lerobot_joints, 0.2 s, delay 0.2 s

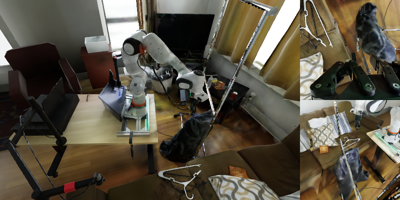R joints -11 -13 -14 -147 -6 139 -12, 409 -185 528, 5 -4 -100, 15 99 -3, 32. Camera 67 -930 1342, 2 74 -67, 100 -3 0
{"j1.pos": -10.5, "j2.pos": -13.5, "j3.pos": -13.8, "j4.pos": -147.4, "j5.pos": -5.6, "j6.pos": 138.8, "j7.pos": -12.0, "grip.pos": 38}

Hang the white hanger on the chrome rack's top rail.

{"j1.pos": -11.6, "j2.pos": -3.0, "j3.pos": -17.8, "j4.pos": -142.9, "j5.pos": 0.1, "j6.pos": 143.1, "j7.pos": -20.0, "grip.pos": 38}
